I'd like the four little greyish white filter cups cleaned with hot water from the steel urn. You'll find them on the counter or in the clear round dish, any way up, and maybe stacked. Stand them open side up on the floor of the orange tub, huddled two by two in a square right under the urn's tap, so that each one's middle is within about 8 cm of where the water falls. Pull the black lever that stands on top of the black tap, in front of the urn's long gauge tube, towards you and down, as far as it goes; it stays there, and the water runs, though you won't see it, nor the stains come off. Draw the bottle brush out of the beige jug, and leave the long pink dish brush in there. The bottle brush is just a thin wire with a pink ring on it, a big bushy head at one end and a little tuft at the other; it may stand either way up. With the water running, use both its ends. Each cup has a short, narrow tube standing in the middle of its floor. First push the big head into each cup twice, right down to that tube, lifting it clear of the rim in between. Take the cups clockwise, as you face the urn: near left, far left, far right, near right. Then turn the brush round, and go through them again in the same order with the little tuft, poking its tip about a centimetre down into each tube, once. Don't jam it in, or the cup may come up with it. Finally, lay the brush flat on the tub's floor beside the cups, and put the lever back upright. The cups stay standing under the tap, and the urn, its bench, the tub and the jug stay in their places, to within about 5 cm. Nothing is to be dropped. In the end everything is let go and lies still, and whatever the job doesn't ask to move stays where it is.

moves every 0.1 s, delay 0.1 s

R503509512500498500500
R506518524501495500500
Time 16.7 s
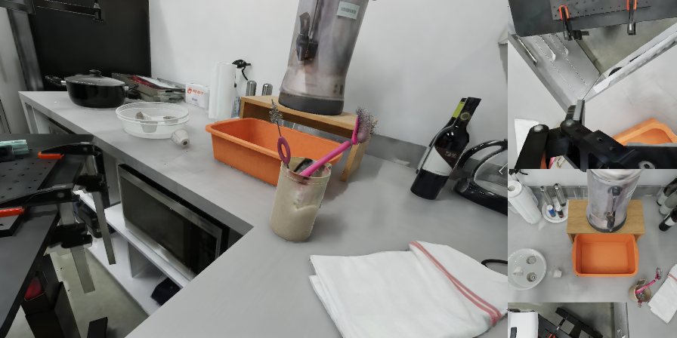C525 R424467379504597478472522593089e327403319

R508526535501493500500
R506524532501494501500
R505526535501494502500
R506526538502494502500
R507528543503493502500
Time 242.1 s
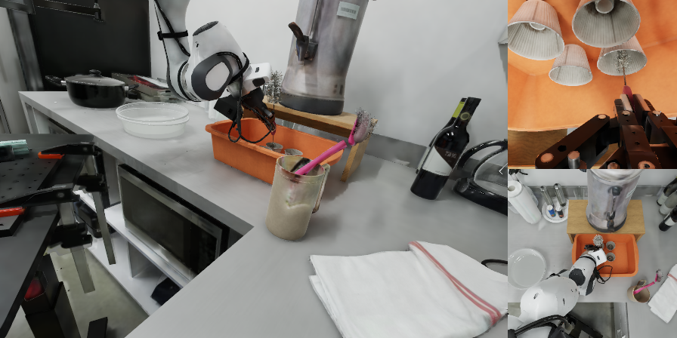C525 R520549432561570536451499587009e423429377

R502499501
hold
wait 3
R500504500
R499507500
R500507500
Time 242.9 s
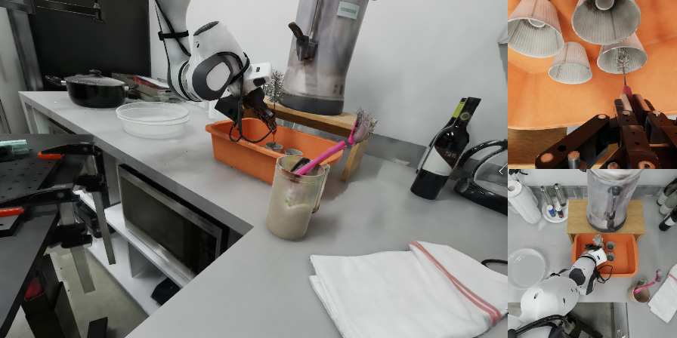C525 R520549432562570536451498587009e423430377

R500508500
R500509500
R501507500
R501505500
R501502500
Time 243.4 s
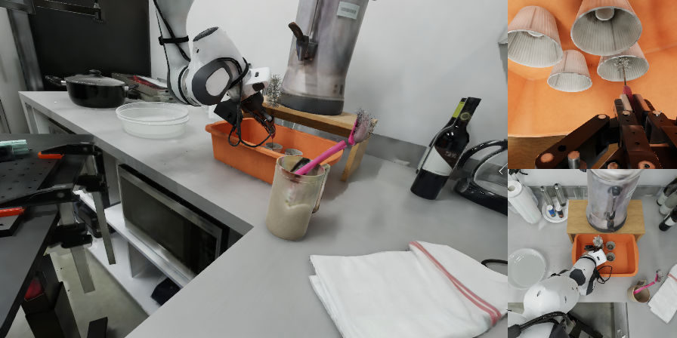C525 R520552432561570536451499587009e424431378

hold
hold
hold
hold
hold
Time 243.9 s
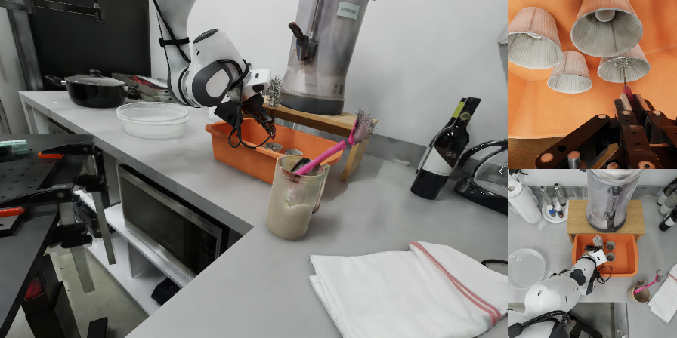C525 R520552432562570536451498587009e424432378

hold
R496492497
R492484495
R491471495
R490460494
R489450494
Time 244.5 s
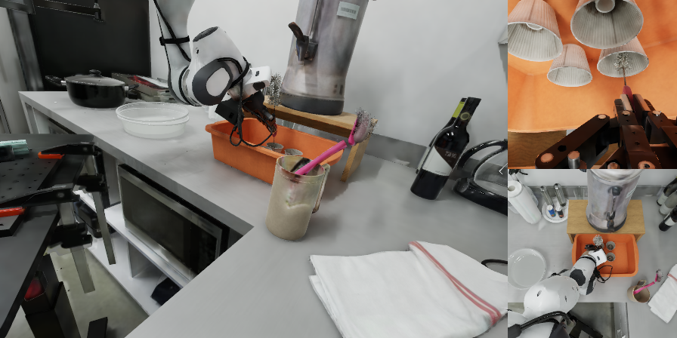C525 R521549433563569537451498587009e424431377

R488446493
R489460480498500504492
R490475469498500506492
R492490458499500507492
R494498453499499508492
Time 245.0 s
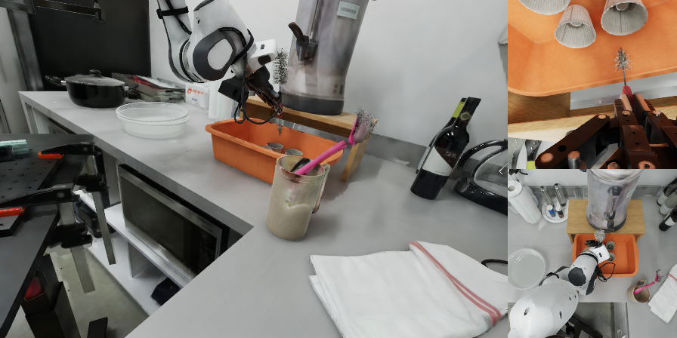C525 R522534431564567537451498587009e420421371

R497500453499499508492
R499499456500499508492
R506498472500499509492
R512497487500499509492
R519496503500500509492
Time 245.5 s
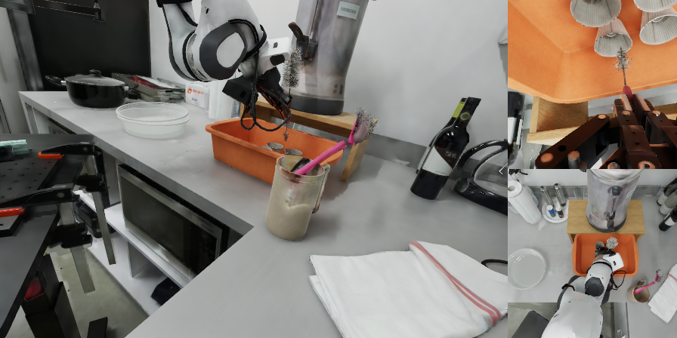C525 R527534416559571539450494587009e426418356

R526496513500500507492
R530499519500500507492
R532504521501500506492
R524516515501500505492
R515527508500500504492
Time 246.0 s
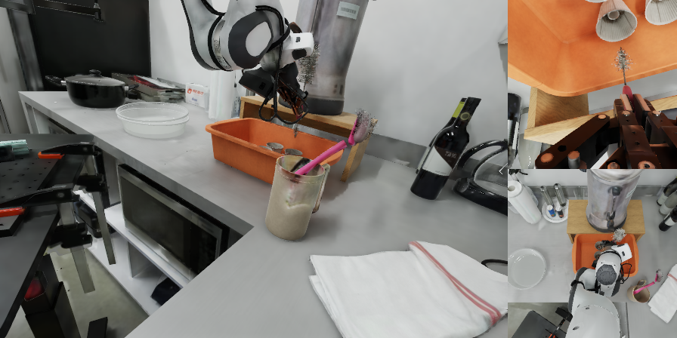C525 R536530419554574540450490586009e431420348

R505534503499500503492
R498534502
R497528501
R498518502
R499514502
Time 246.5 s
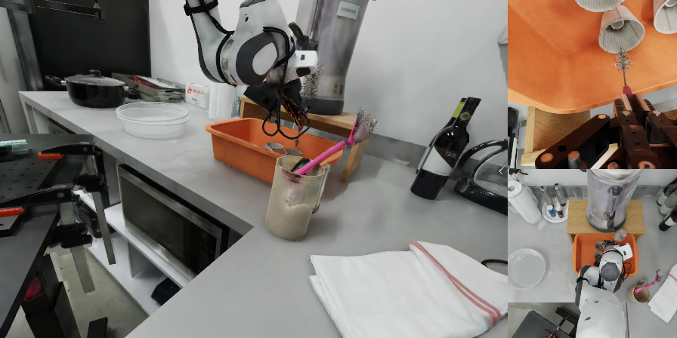C525 R539539420552575540452488587009e436427348

R499512502
R499513502
R498514501
R498515501
R498514502
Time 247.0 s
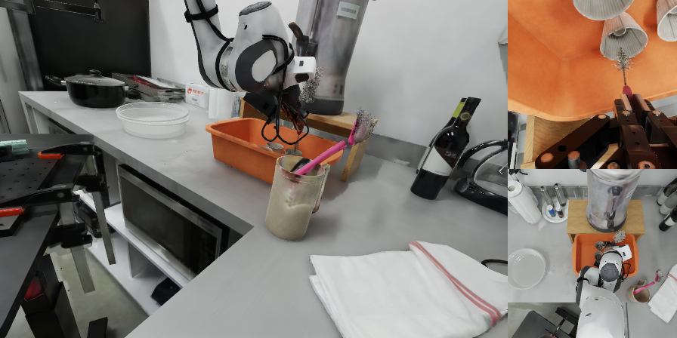C525 R539543420552575540451488587009e437429349

R498511502
R499508502
R499506502
R499505502
R499505502
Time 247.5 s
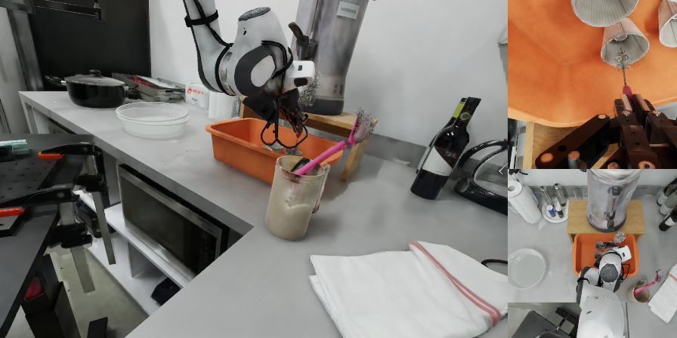C525 R538545420552575540451488587009e437430350

R498505502
R498505502
R498503502
hold
hold
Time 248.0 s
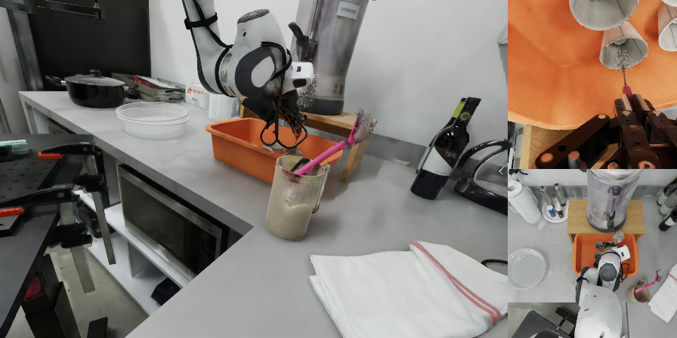C525 R538546421552576539451489586009e437430351

hold
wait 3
R500502500
R500505501
R501507501
R501509502
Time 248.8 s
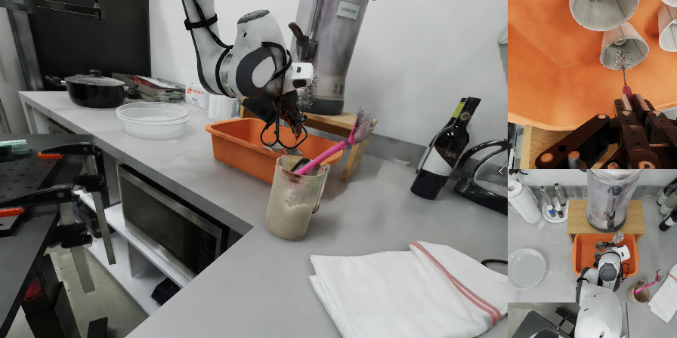C525 R538546421552576539451489586009e437431351

R502507502
R502504502
R501502502
R501500502
hold
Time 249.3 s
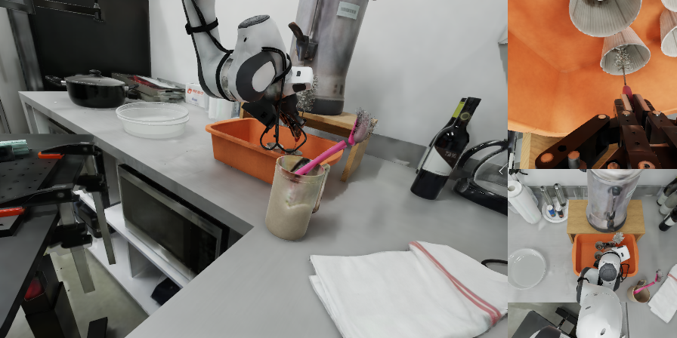C525 R538548421552576539451489587009e438432352

hold
hold
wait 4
R500503500
R500506500
R500507500
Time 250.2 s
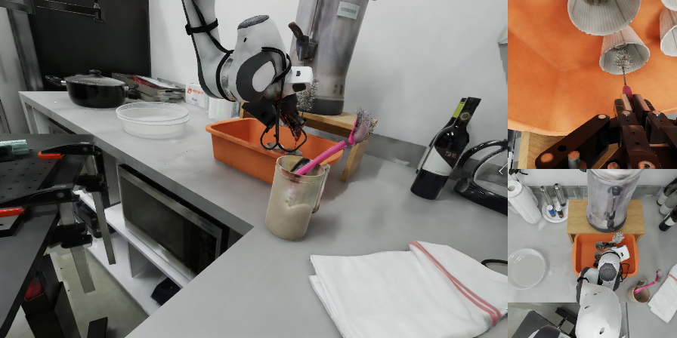C525 R538548421552576539451489586009e438433352

R500509500
R501509500
R501508500
R501505500
R501502501
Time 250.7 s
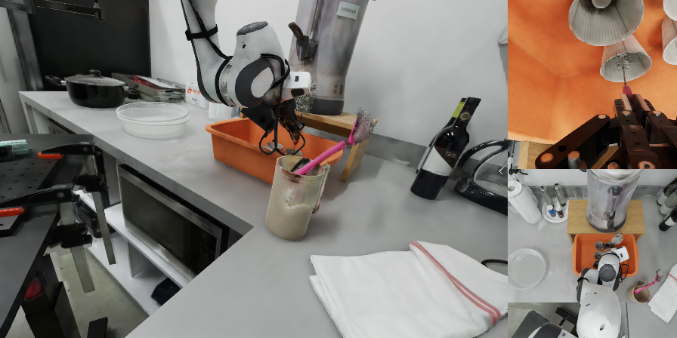C525 R538551421552576539451489586009e439434353

hold
hold
hold
hold
hold
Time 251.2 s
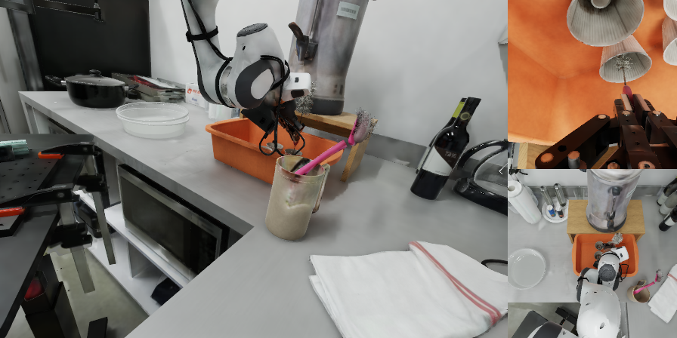C525 R538552421552576539451489586009e439435353

hold
hold
hold
R496492497
R491484495
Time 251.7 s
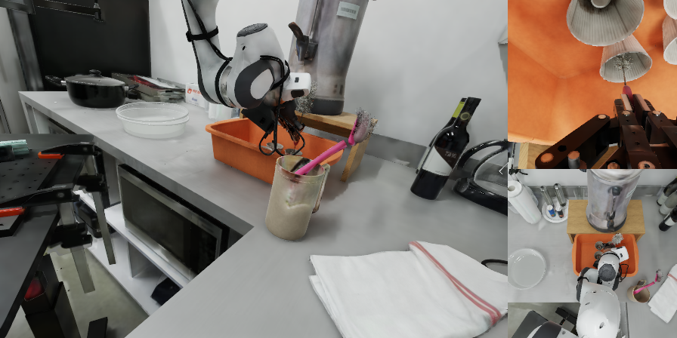C525 R538552421552576539451489587009e439434353

R491471495
R490460494
R489450494
R487446494
R477461481495500505492
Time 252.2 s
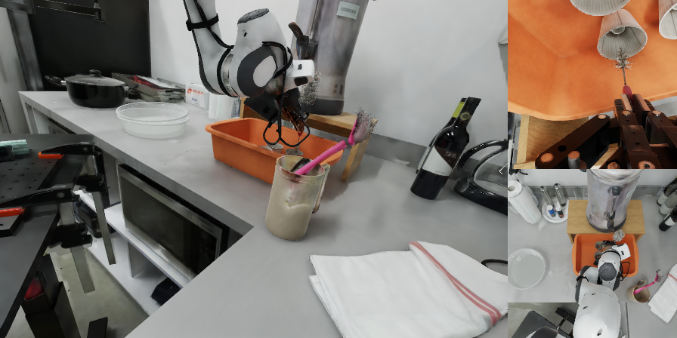C525 R540542422555573540451489586009e436430352

R467476468490500506492
R459490459486499507492
R455497455484499508492
R462498464487499506492
R470505475491500504492
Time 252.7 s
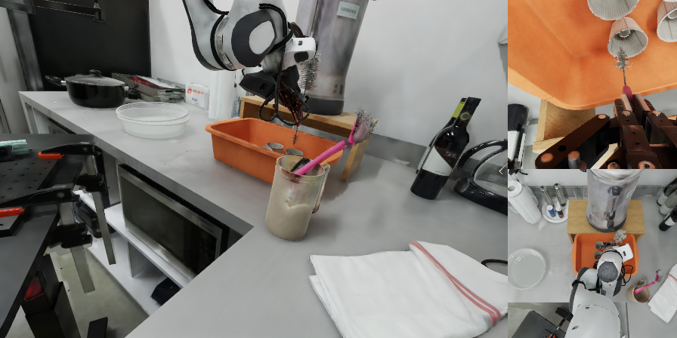C525 R534534414551580532451496587009e429419349

R478513485495500503492
R482521490496500503492
R486523494
R490521496
R492515497
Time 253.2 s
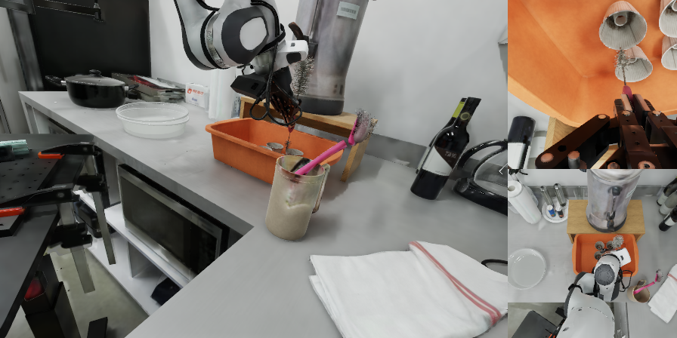C525 R529539409549583527451500587009e427417351

R493513498
R494511498
R495510498
R495511499
R495511499
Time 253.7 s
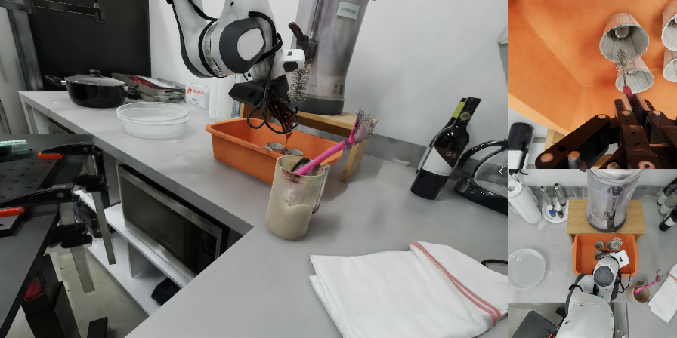C525 R528543409549583527450501587009e428419353

R496511500
R496508500
R497505500
R498502500
R498501500
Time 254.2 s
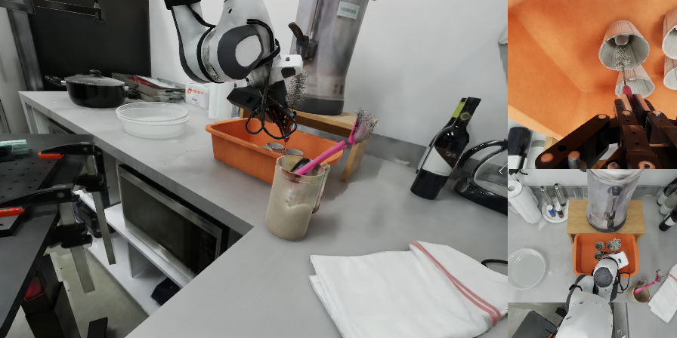C525 R527546409548583527450501587009e429420354

hold
hold
R498501500
R498501500
R498501500
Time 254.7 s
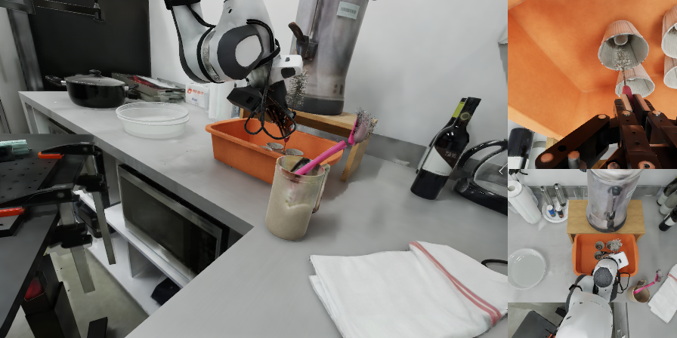C525 R527546409548583527451500587009e429420354

R498501499
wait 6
R499502500
R500505501
R501505501
R501505502
R502503502
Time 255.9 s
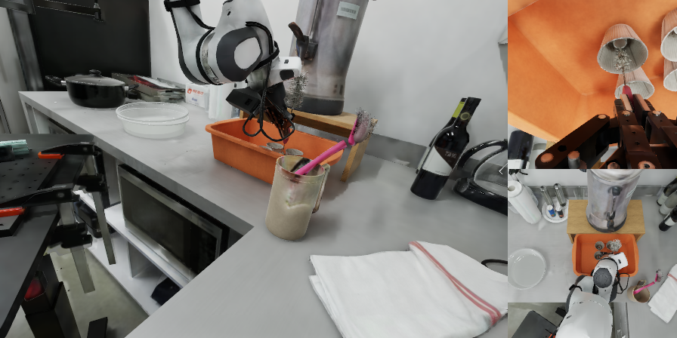C525 R527547409548583527452499588009e429421354

R502501502
R503500501
R503500501
R503500501
R503500501
R503500502
R503500502
R502500501
R502501501
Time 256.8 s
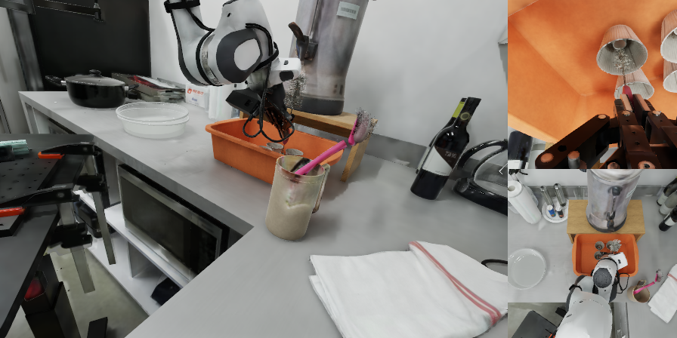C525 R527548409548583527451500587009e429421354

hold
hold
hold
hold
hold
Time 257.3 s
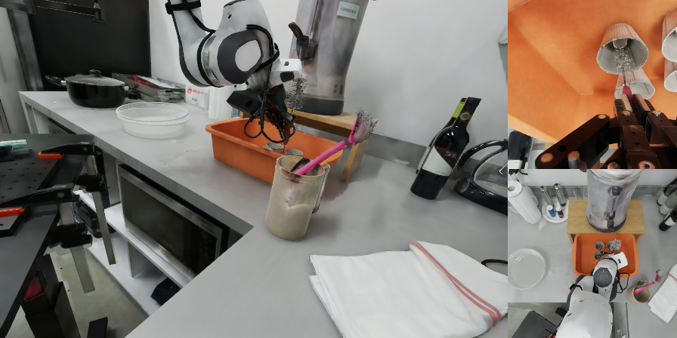C525 R527548409548583527451500587009e430421355

hold
R499502499
R499505499
R499506499
R499509500
R500509500
R500508501
R501505501
R501503501
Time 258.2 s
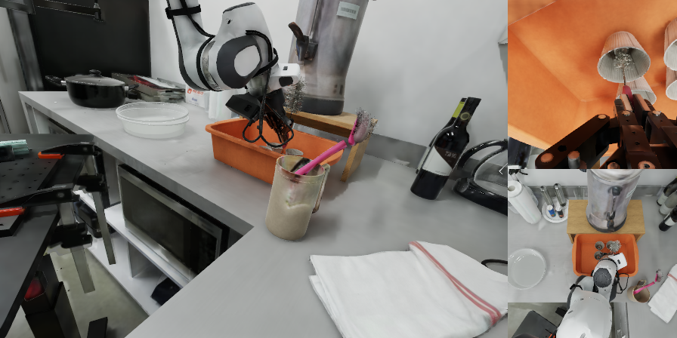C525 R527551409548584527451500587009e431423355

hold
hold
hold
hold
hold
hold
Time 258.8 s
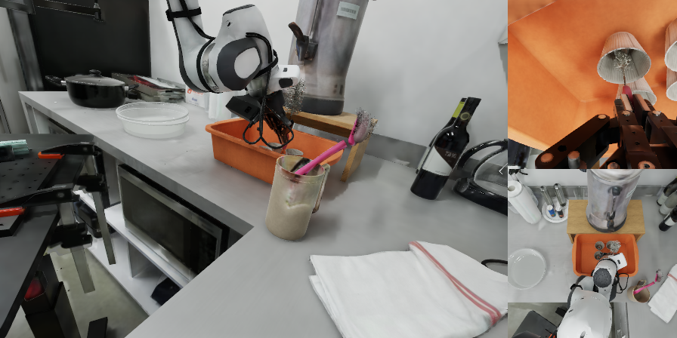C525 R527551409548583527451500587009e431423356

hold
R496491498
R491482496
R491468496
R491454495
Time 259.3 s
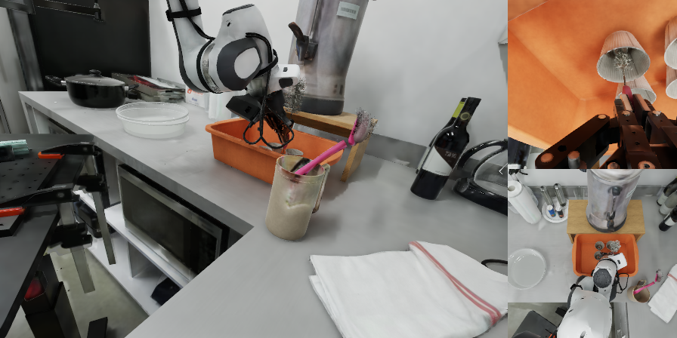C525 R527550409549583528451500587009e430423355

R489446493499498498492
R487443489497496497492
R484453483494491491492
R482464479492487487492
R481473478490484483492
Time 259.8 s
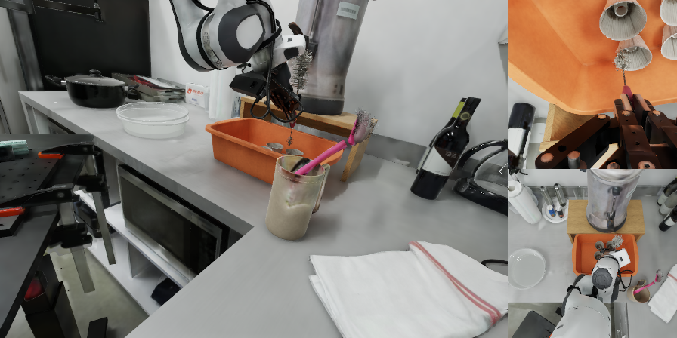C525 R530533409555578530448504586009e424415353

R480479481490482482492
R477484488487481484492
R476487493485481486492
R474492501482481490492
R471496507479482494492
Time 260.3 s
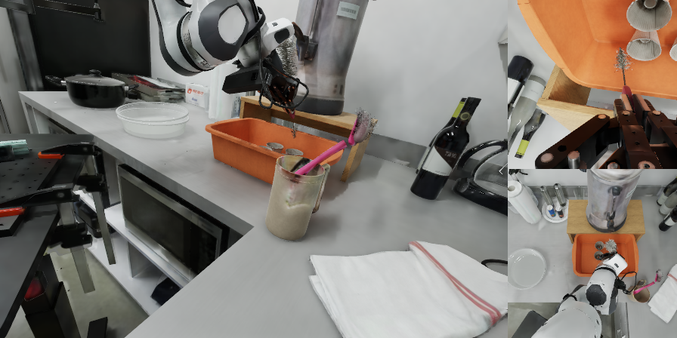C525 R526527406564569533434527570009e418413360

R468501513477484498492
R466505516475485502492
R465508515474486505492
R467509513474486506492
R472509506475486507492
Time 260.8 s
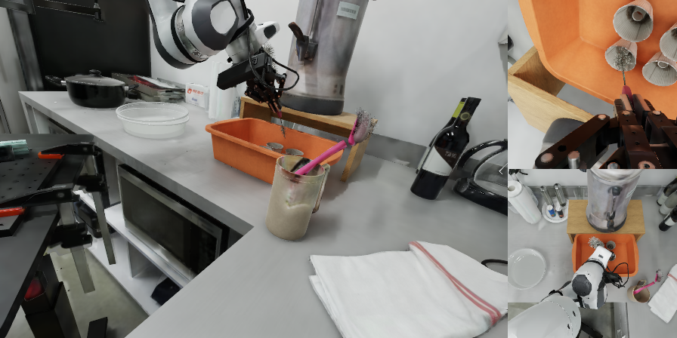C525 R517530414560576527423545544009e411411367

R478509501475486507492
R485509495475485508492
R489509493476484509492
R492508489476483510492
R496507485477483511492
